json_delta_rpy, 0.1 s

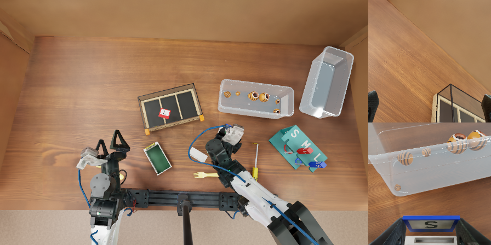R 296 -181 86, 82 -30 -48, -35 -94 -1, 42. L 228 285 175, 95 25 -19, 31 -76 58, 94. Camera 156 9 862, 20 0 -98, 4 -100 0

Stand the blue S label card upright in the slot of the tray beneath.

{"right": {"position": {"x": -0.4, "y": -0.1, "z": -2.4}, "grip": 0.33}}
